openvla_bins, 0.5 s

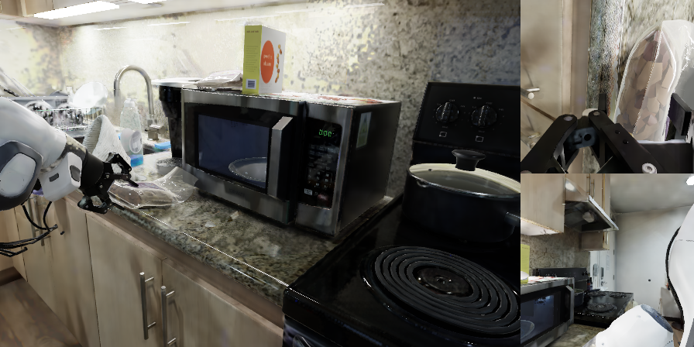R -322 55 785, 35 46 81, 38 -86 32, 59. Camera 336, 5 -96 -29

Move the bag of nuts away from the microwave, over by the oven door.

128 95 110 127 113 124 54
